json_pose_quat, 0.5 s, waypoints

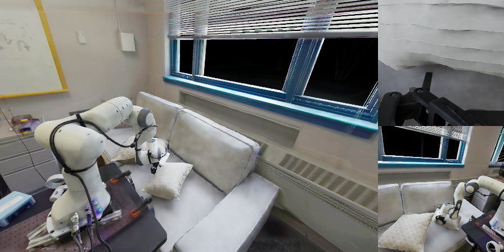R 502 296 56, 14 5 -99, -86 -49 -15, 85. Camera -9 -603 998, 62 65 -44, 73 -68 4
{"arm": {"position": [0.502, 0.296, 0.056], "rotation": [0.058, -0.863, 0.499, -0.048], "gripper": 0.085}}

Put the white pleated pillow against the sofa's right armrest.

{"arm": {"position": [0.564, 0.234, 0.046], "rotation": [0.059, -0.789, 0.611, -0.033]}}
